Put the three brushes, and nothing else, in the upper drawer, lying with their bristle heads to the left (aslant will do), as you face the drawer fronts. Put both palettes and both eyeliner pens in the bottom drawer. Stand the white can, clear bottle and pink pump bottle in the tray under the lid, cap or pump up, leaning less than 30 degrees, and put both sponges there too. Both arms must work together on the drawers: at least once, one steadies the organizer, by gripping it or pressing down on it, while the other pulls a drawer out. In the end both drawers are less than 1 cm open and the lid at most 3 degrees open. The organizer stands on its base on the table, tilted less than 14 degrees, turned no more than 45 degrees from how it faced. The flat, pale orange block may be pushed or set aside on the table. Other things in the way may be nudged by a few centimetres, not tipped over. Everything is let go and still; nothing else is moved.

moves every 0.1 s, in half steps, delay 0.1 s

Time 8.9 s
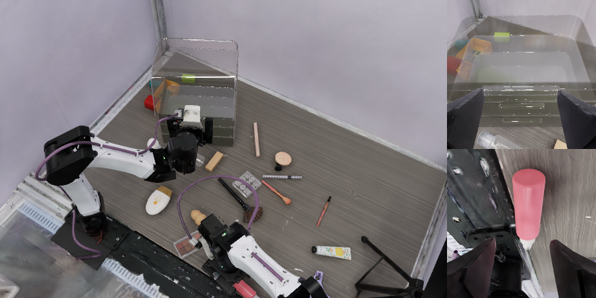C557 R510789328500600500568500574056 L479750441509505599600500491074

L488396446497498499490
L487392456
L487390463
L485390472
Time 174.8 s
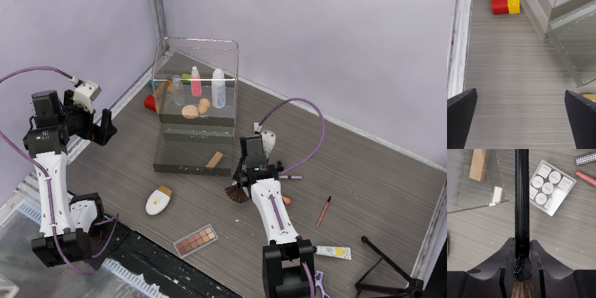C557 R513767403498578563591528468016 L417737427545551573585500448089

R454476566509566518490
R451478565509568518490
R447478567509568518490
R443482568510566517490
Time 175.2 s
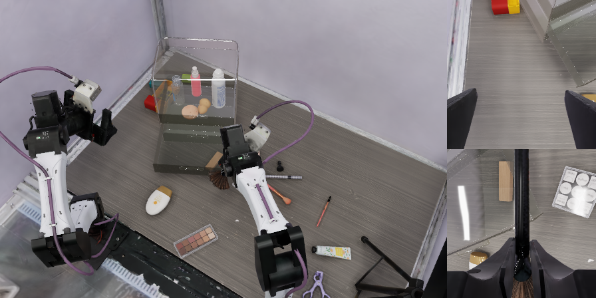C557 R504763412506576564576538448016 L417737427545551573585500448089

R440486567512564516490
R459494551509554511490
R458498549509552511490
R456498550511552510490
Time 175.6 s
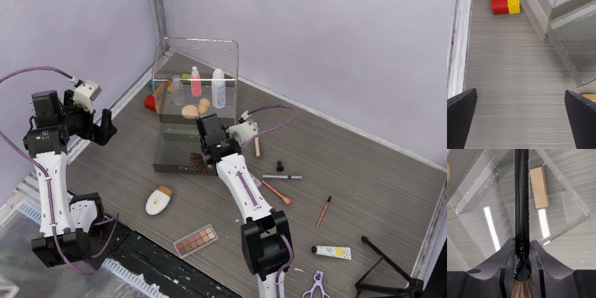C557 R494761419513575565559546434016 L417737427545551573585500448089

R456496550511548507490
R447502551511546507490
R447510547510548505490
R462524542509542504490
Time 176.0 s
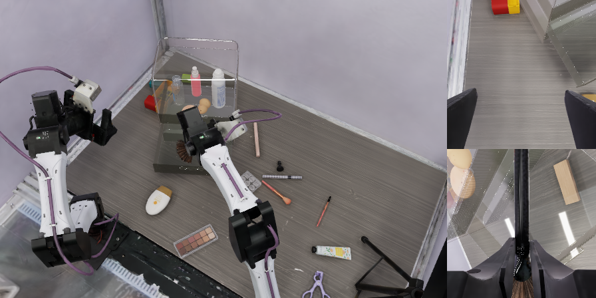C557 R484759427519573566543554428016 L417737427545551573585500448089

R479544527506534499490
R500566507501524495490
R510570508504520491490
R510574508504514491490
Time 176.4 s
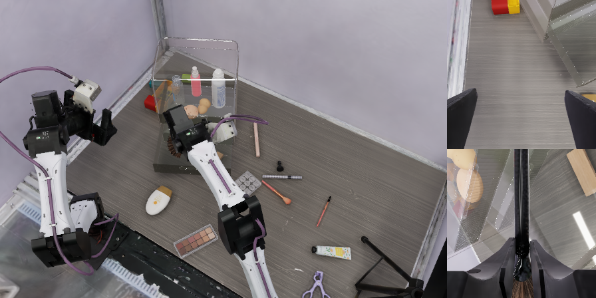C557 R480766429524574563534554423016 L417737427545551573585500448089

R505560511507512493490
R500538519513510494490
R498520520514508496490
R500512519514508496490
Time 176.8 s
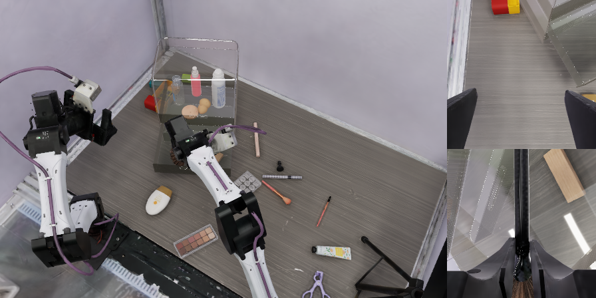C557 R481776429526575561534552422016 L417737427545551573585500448089

R500510516513508494490
R501512513513508494490
R503508512510508494490
R503508512510508494490
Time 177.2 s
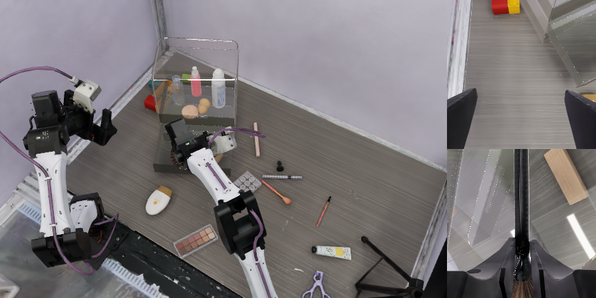C557 R481779429525575562534553422016 L417737427545551573585500448089

R503504512510508494490
R502508511510508494490
R505508509509508492490
R505506509509508492490
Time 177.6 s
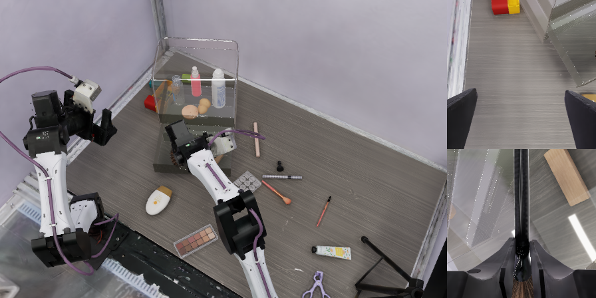C557 R480780430525574562533554423016 L417737427545551573585500448089

R505500509509508492490
R505498509509508492490
R504498507507508493490
R504498507507508493490
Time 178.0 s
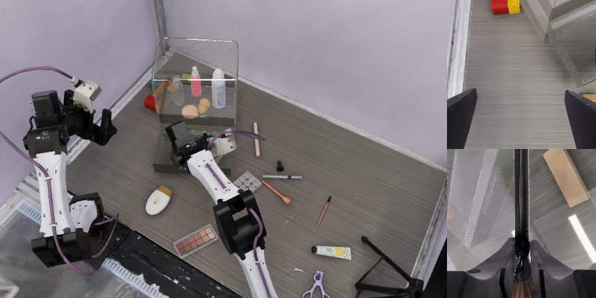C557 R480780430525573563533554423016 L417737427545551573585500448089

R503498505507506493490
R502500503506504494490
R502504503
R504506502
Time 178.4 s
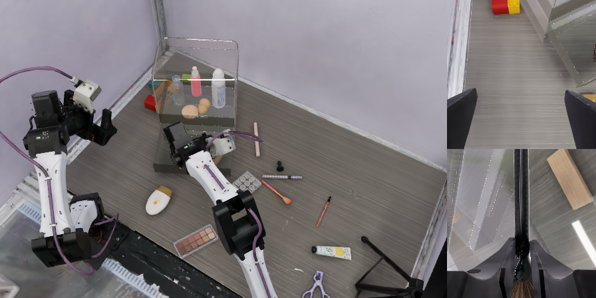C557 R480779431529571565533556424016 L417737427545551573585500448089

R503506501
R502506499
R502508499
R502508499
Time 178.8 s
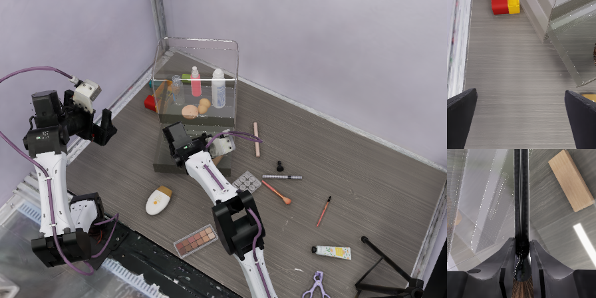C557 R481779431529570565533557424016 L417737427545551573585500448089

R502508499497500499514
R500506500498500501508
R500504500498500501507
R500504500
R500504500
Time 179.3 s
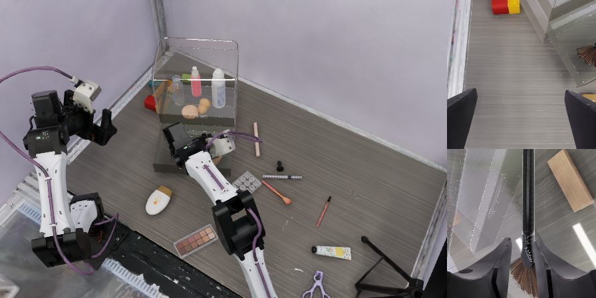C557 R481779431529570565533557424024 L417737427545551573585500448089

R500504500
R500504500
hold
hold
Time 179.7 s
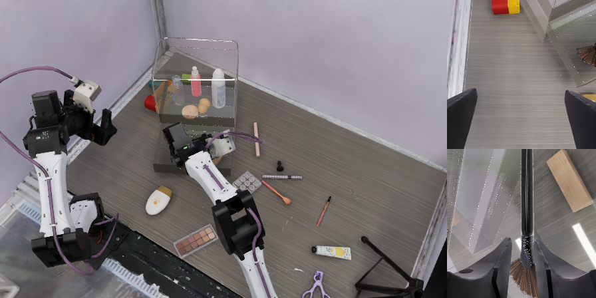C557 R481780431530570565533556424024 L417737427545551573585500448089

R499480498
R499460498
R498438497
R497418499
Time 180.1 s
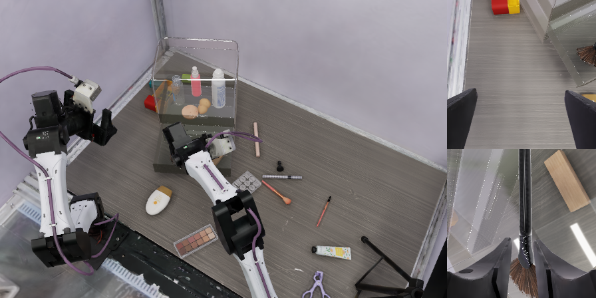C557 R481777431530570564533556424024 L417737427545551573585500448089

R506418494498498501500
R518426484495496496500
R545458470489490490506
R567478457486484485506
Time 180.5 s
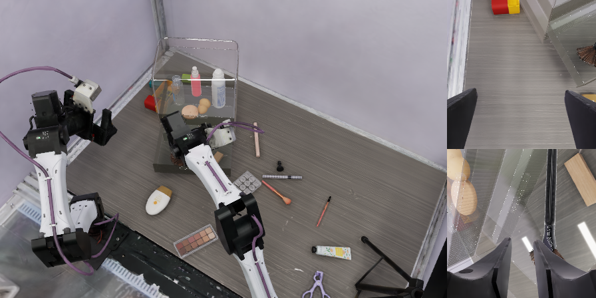C557 R481768431529570565533557424025 L417737427545551573585500448089

R576480456486482485505
R583458459493480488500
R576436468502476492500
R571442463503474489500
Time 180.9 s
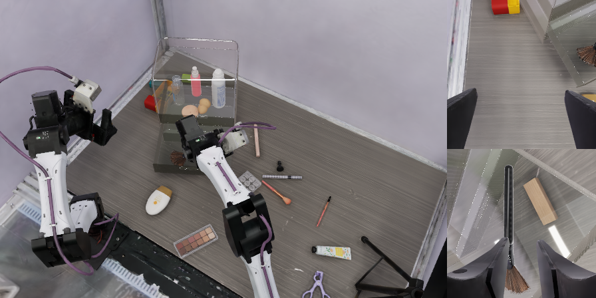C557 R495772424533575558542543420029 L417737427545551573585500448089

R574450464502472487500
R573456467503470486500
R573464467501470486500
R576466468502470485500
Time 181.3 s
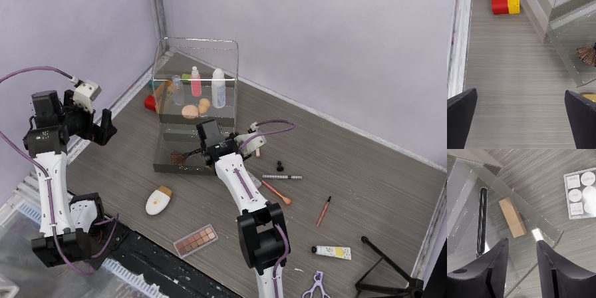C557 R508771417533575557552536423029 L417737427545551573585500448089

R573466470503470486500
R573468470503470486500
R570472469503470486500
R571476471503470486500
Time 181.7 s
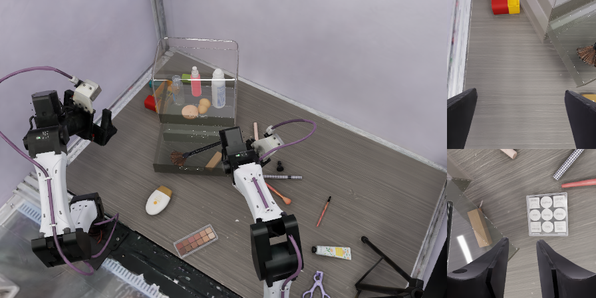C557 R521772411533575557561529426029 L417737427545551573585500448089

R568482470503470486500
R568486470503472486500
R569490472503472489500
R566490474503472489500
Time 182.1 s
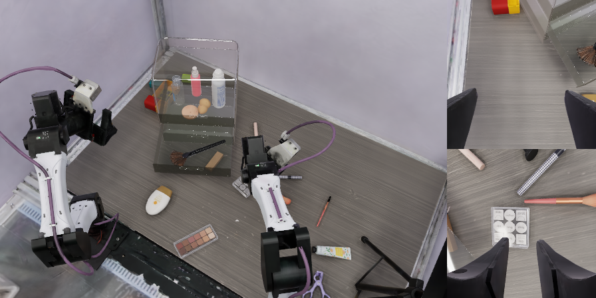C557 R534775404533576556569521431029 L417737427545551573585500448089

R566494474504474491500
R566496474504474491500
R563498473504474491500
R564498475504474491500
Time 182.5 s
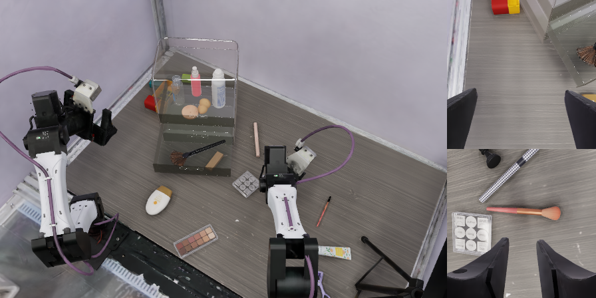C557 R546780397532578554574515434029 L417737427545551573585500448089

R565500477504474488500
R564500478504474488500
R565500477504474488500
R566500478504474488500
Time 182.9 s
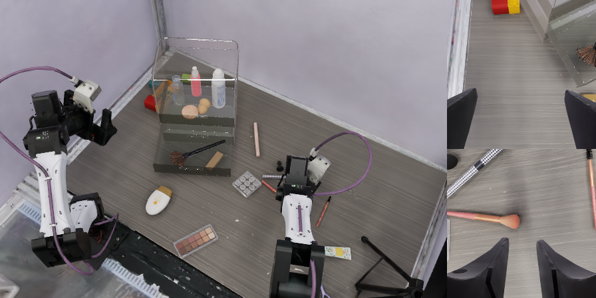C557 R558785391532580551578508438029 L417737427545551573585500448089

R564498482506474487500
R541488494510476489500
R534486498510476489500
R529482501511478491500
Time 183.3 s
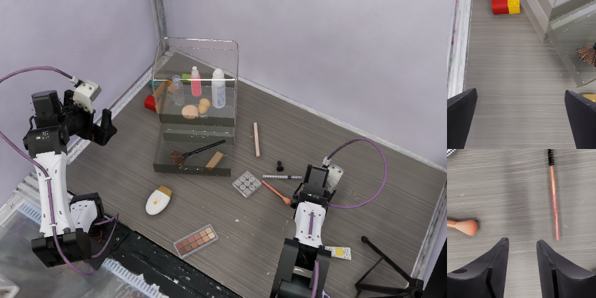C557 R567789386531581550582504442029 L417737427545551573585500448089

R532484499511480491500
R534484498509484492500
R524482502509486492500
R516482507510486494500
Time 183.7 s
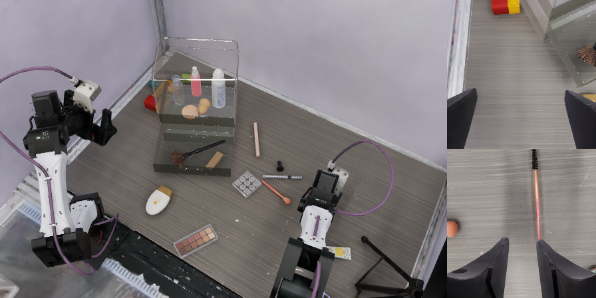C557 R572790383531581551584502446029 L417737427545551573585500448089

R513484506510486494500
R514486503510488494500
R514486503510488494500
R515486505509488495500
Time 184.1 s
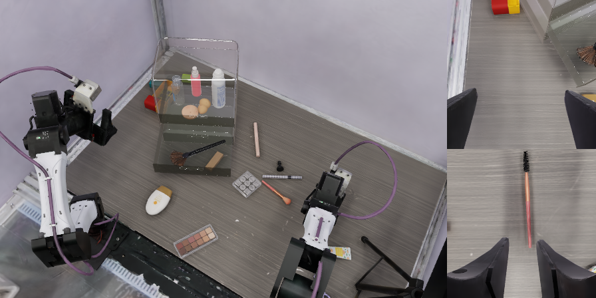C557 R575791382531580551585500448029 L417737427545551573585500448089

R511484507509488495500
R509482511510490494500
R503482512511490495500
R501482513510492496500
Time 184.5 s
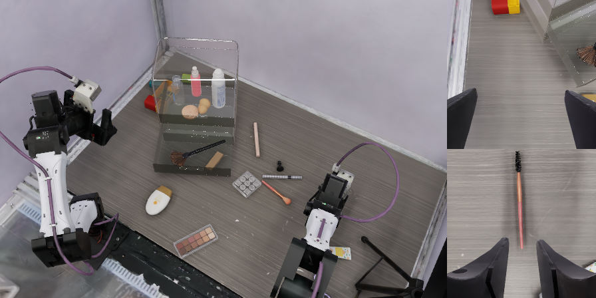C557 R576791382531580551586499449029 L417737427545551573585500448089

R500484512510492496500
R500482512510494496500
R501484509508494498500
R500484507508496498500
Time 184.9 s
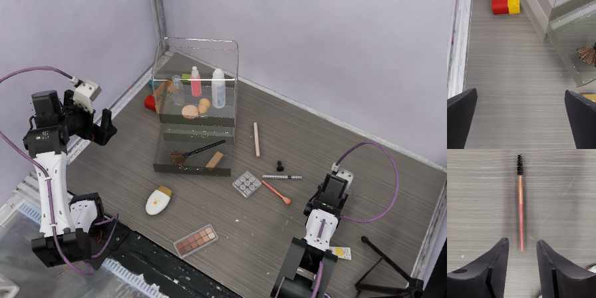C557 R576791382530579553587499451029 L417737427545551573585500448089

R500486504506498499500
R500490504
R501496502
hold
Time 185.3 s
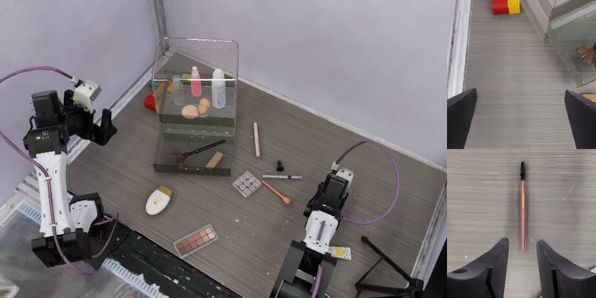C557 R576789383530577556588500452029 L417737427545551573585500448089

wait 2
R503518505
R506534513
R509546518
R508558516
R506556513
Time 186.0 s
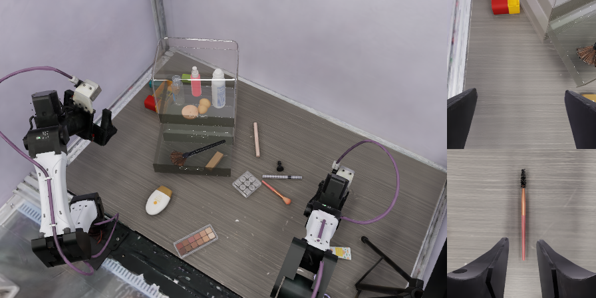C557 R577792385531576557588500452029 L417737427545551573585500448089

R506546513
R506536513
R505534511
R503532505
